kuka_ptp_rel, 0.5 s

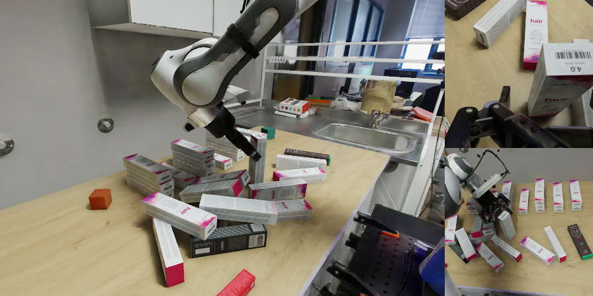R joints 24 26 -7 -105 -25 92 -32, 489 33 110, -39 -60 -70, -84 54 1, 88. Camera 135 569 365, 62 -70 -35, -75 -66 2

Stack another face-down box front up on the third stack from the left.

PTP_REL {A1 -0.07, A2 0.21, A3 -0.08, A4 0.34, A5 0.25, A6 -0.24, A7 -0.03}
GRIP(88.4)
